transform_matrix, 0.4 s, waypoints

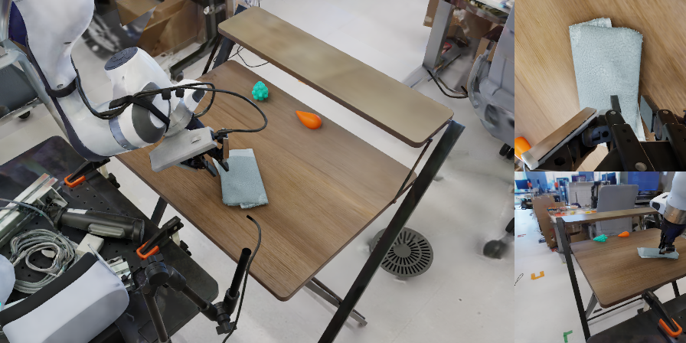R 517 -62 47, 36 -27 -89, -72 52 -45, 28. Camera 39 -724 930, 45 50 -74, 74 -67 -1
matrix: -0.587 -0.724 0.363 0.517 -0.809 0.522 -0.269 -0.062 0.006 -0.452 -0.892 0.047; gripper: 0.028

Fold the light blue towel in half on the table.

matrix: -0.584 -0.767 0.266 0.519 -0.811 0.550 -0.197 -0.061 0.005 -0.331 -0.944 0.071; gripper: 0.040
